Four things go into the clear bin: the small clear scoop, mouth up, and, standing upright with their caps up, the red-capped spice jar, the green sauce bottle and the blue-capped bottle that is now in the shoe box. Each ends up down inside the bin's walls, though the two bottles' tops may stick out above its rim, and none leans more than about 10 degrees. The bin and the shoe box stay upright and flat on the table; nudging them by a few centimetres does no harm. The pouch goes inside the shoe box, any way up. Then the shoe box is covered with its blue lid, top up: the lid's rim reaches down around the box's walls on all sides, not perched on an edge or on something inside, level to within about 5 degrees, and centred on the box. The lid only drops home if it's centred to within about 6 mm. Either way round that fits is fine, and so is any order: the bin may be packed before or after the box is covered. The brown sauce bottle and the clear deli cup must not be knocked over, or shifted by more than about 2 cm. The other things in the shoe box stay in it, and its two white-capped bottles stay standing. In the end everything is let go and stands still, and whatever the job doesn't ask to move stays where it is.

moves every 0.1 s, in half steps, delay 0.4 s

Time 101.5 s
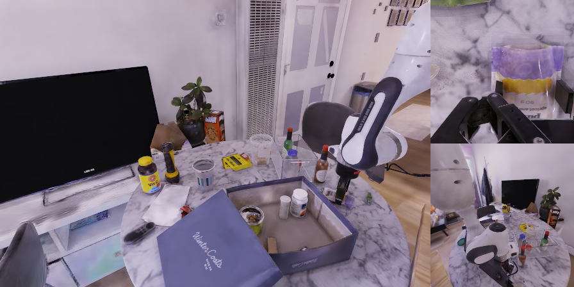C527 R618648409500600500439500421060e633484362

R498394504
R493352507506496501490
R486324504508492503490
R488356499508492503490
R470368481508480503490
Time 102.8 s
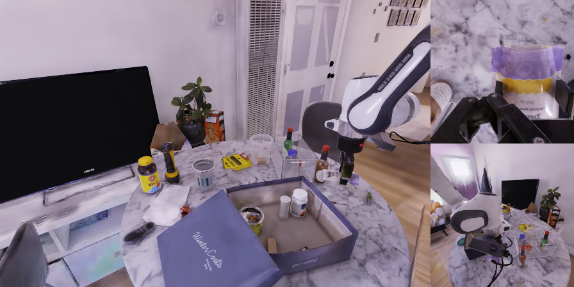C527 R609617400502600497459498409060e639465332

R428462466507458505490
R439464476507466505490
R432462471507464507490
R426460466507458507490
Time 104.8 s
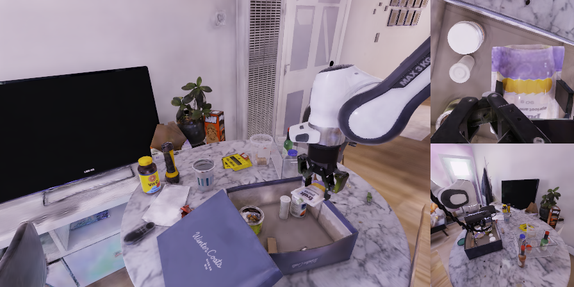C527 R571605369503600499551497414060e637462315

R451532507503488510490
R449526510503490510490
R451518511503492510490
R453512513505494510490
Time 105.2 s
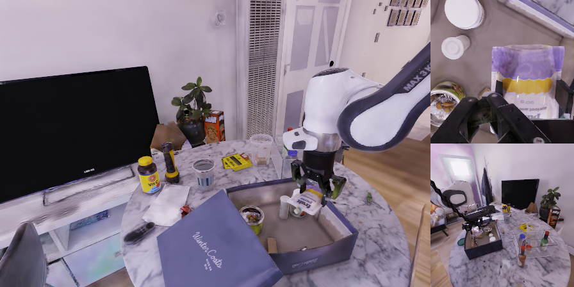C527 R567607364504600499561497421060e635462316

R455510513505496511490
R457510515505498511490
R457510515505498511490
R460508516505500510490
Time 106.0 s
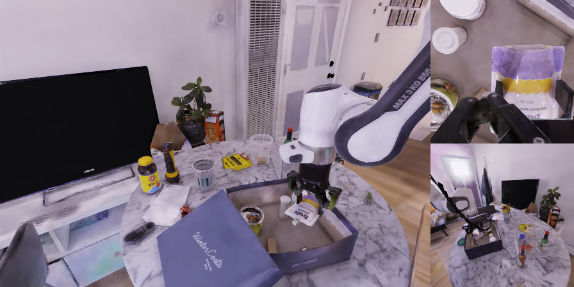C527 R565615363504600497566496425060e630465323

R462492518507504511490
R464492518505504510490
R471494513505502508490
R479496508
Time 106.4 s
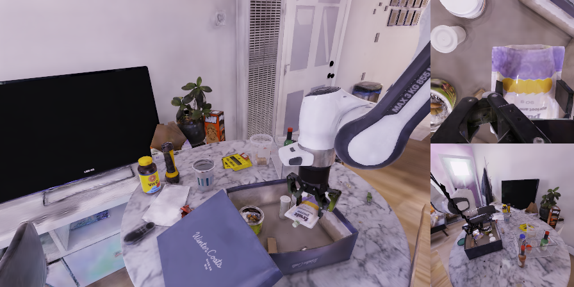C527 R565616363504600498567495426060e630465324

R488498503
R496500498
hold
hold
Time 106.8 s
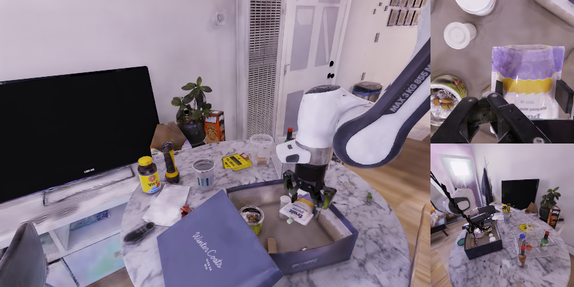C527 R561615365500600500566500425060e629465324

hold
hold
R497502510
R494504521
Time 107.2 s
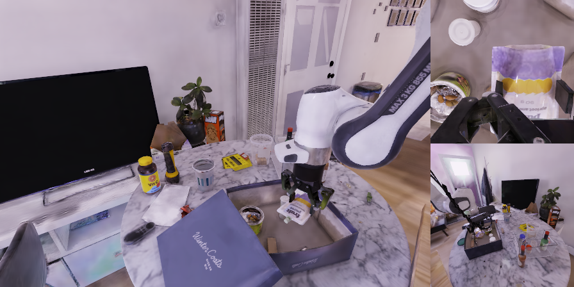C527 R560615365499600500566501425060e629465325

R493522525
R490538523
R494556515
R495566507
R494568503
R494568501
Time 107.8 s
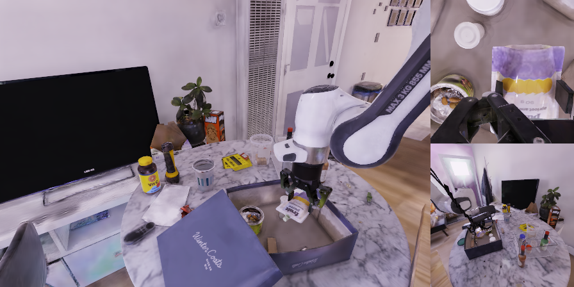C527 R560616368499600501566501425060e628466327

R492566501
R492564501
R492564501
R492562501
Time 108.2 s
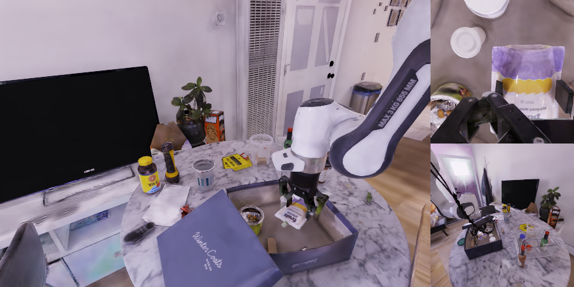C527 R560624369500600501566501425060e623470334

R494546503
R494540503
R494534505
R494530505
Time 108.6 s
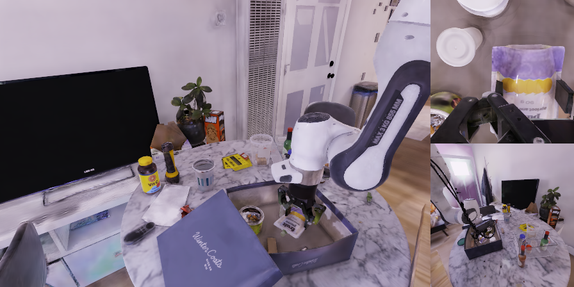C527 R560634369500600501566501425059e618475340

R496522502
R496518502
R498516502
R498518502
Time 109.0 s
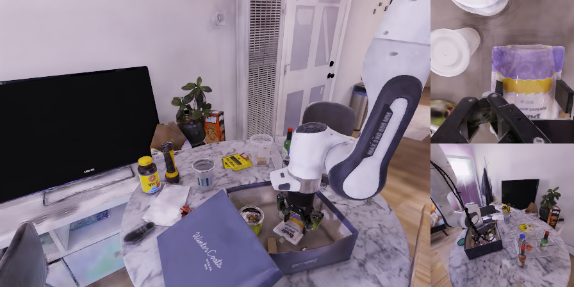C527 R559640369500600500566501425059e613479344

R498514502
R498516500
R498516500
R498512502
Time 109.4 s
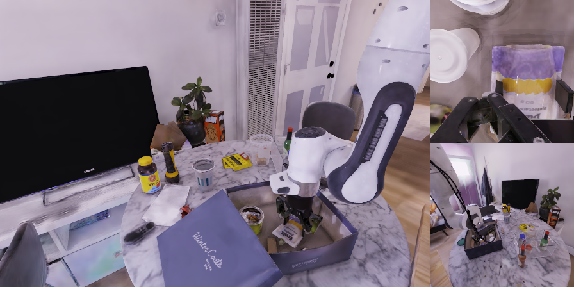C527 R559643369500600500566501425059e611481345

R498508502
R498504502
hold
hold
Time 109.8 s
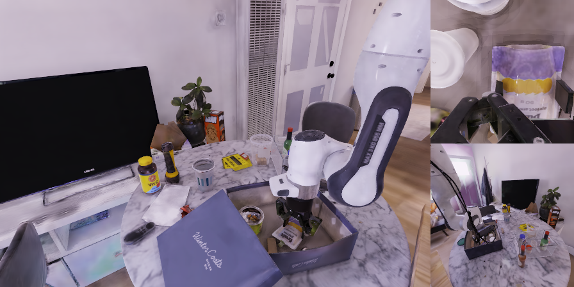C527 R559645369500600500566501425059e609482346

hold
R500500500500502500523
R500500500500502500523
R500500500500500500523
R500500500500500500517
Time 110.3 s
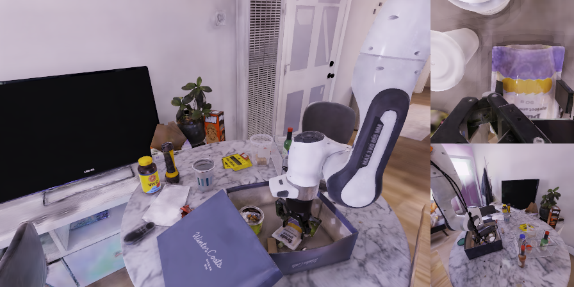C527 R559646369500600501566501425059e609483346

R500500500500500500508
hold
hold
hold
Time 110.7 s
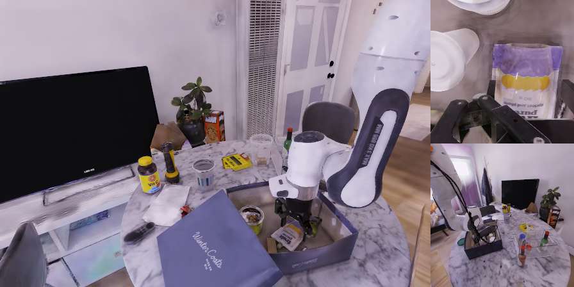C527 R559646369500600501565501424078e609483346

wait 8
R502488500500500500506
R502474500500500500506
R502436500500500500505
R502400498
R505362493
R513336491502496496500
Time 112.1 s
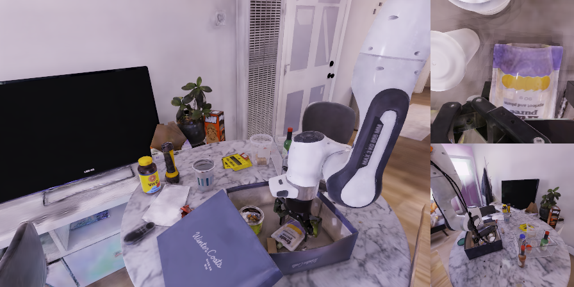C527 R559646369500600501565501424086e609482346

R507332471511492495482
R499336452517488494482
R491370433523486493485
R486400423526490495494
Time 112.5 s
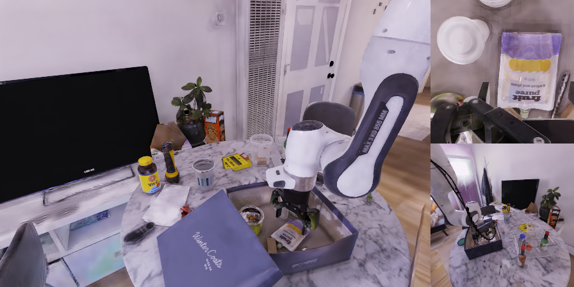C527 R555635369498600500564502423088e615477342

R482424424528490495500
R496452448521494494500
R493460452523494493500
R485462453525494493500
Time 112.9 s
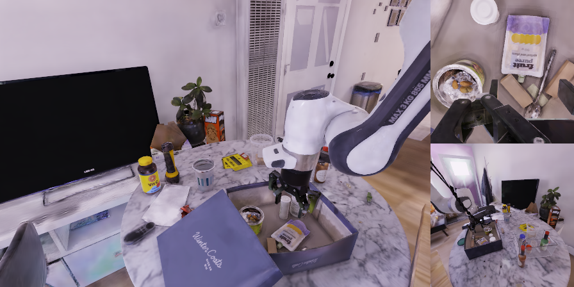C527 R550614364498600509568508427070e625467327

R472458445530492495500
R477462458524494495500
R471458457526494497500
R467458457528494499500
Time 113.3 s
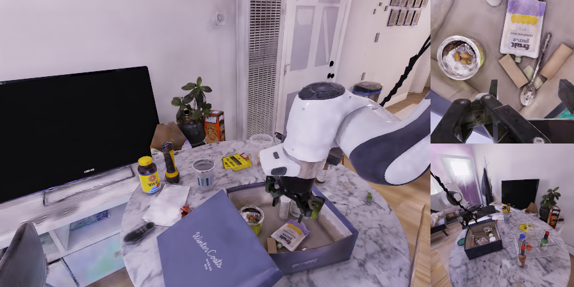C527 R545607354498598520572515432070e628464319

R460456448534492498500
R472464461526494499500
R469468453528494503500
R467474451531492505500
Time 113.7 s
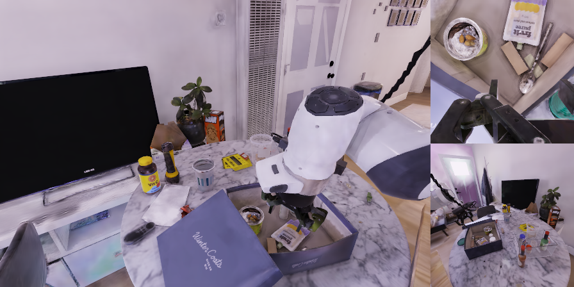C527 R540604345497595530575522438070e628464315

R464476450531492507500
R461484436533492510500
R460488430536490514500
R468492445530494513500
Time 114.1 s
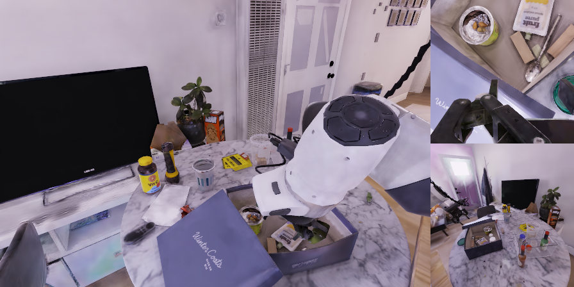C527 R534600336494590543578531445070e627464312

R469500441530492517500
R467502439533490523500
R468510431537488528500
R472516425538488532500
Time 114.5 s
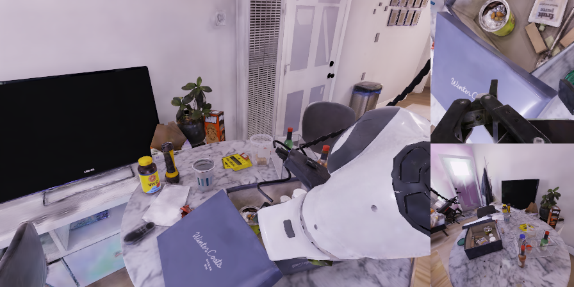C527 R529597326485581556578545457070e624465311

R476522424536488534500
R478526426534488537500
R481532432532488539500
R481538436530488539500
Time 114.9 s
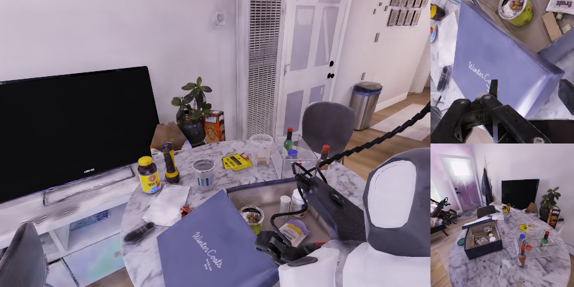C527 R526598316471568567575560471070e618468310

R476554446530488539500
R469568457530488539500
R462582482526492531500
R458588501519496524500
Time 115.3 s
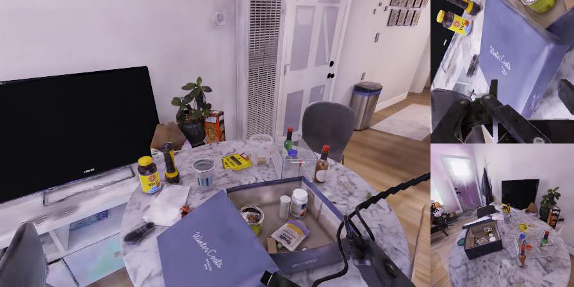C527 R524602304454548574563577489070e605475307

R461572514514500517500
R462554524509502511500
R467538526507504507500
R471524525505504506500
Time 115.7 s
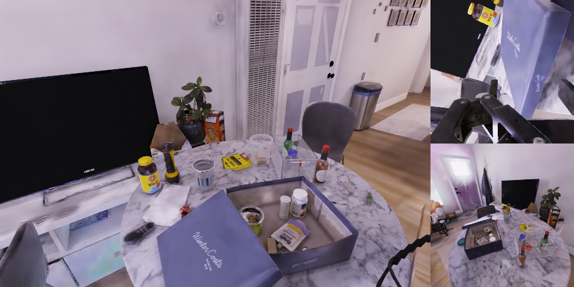C527 R521612297440529575548587505070e590488301

R476516521505504506500
R482512518505502506500
R485508514504502504500
R489506513504502504500
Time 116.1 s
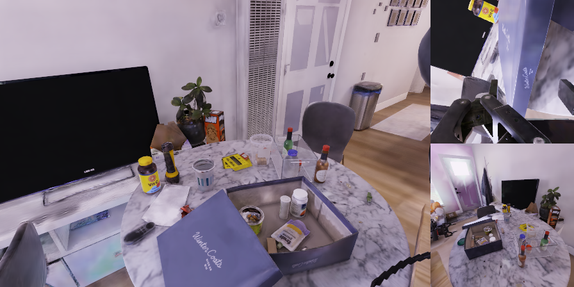C527 R516623300438524575545589508070e581500299

R489504513504502504500
R489504513504502504500
R487504513
R489502511
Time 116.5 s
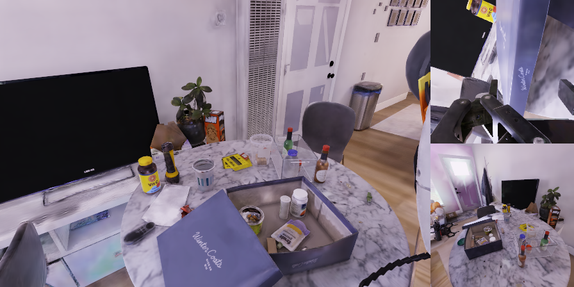C527 R514626302438523575544589509070e579503300

R493498509
R495494507
R496490504
R496490504
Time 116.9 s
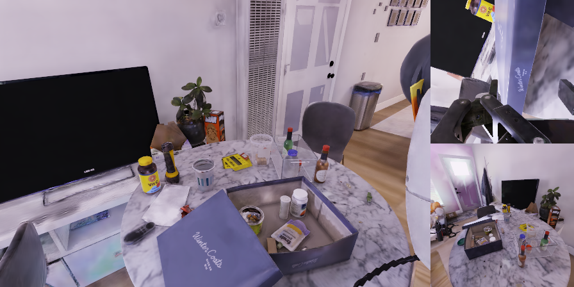C527 R513628304438523575544590509070e578505300

R496488504
R498490504
R498492504
R500496502
hold
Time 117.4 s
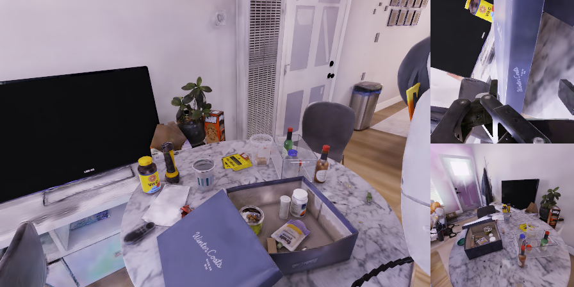C527 R512629304438522575543590509070e578506300

hold
hold
hold
R497500508498500502500
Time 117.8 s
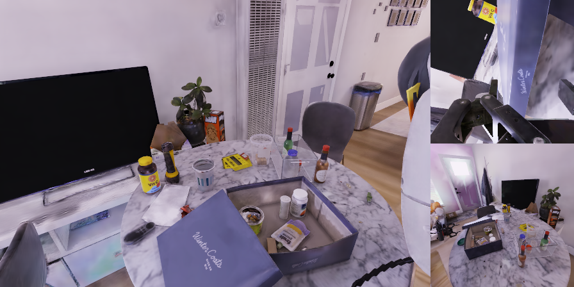C527 R512628304438521576542590510070e578506300

R490500519498498504500
R481502528
R473506533
R471508533
R471514531494498501500
R477516525494498499500
R480518522494498497500
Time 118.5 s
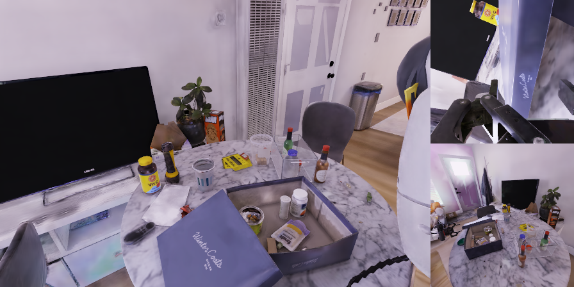C527 R510628307438519576541591511070e578506300

R482518518494498497500
R484516516494498497500
R487514511494498497500
R487516511494498497500
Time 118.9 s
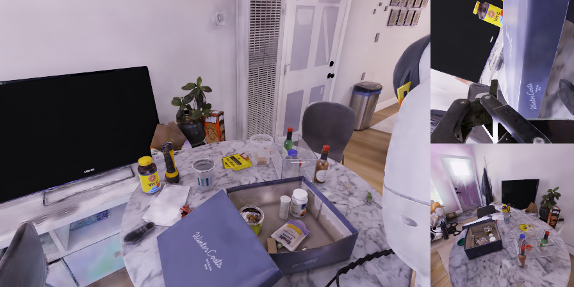C527 R507627312437517576539591512070e577507302

R485516512494498497500
R485516512494498497500
R489514509494498497500
R493514507493498495500
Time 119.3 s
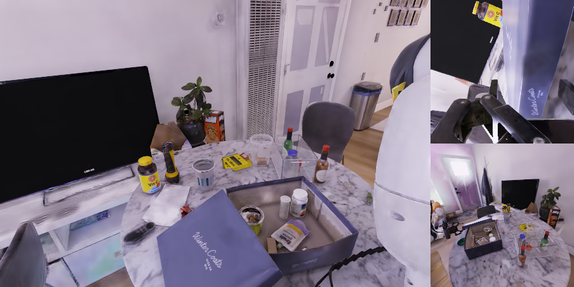C527 R505628314437517576539591512070e577507303

R494512503493498495500
R496512502495498494500
R496510502496498496460
R496508502496498496460
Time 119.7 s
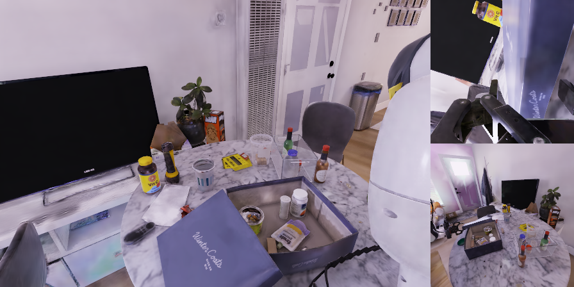C527 R504629315437517576539592511070e577508303

R498504502498498496460
R500502500498498498460
R502498498500498498460
R502496496500500498460
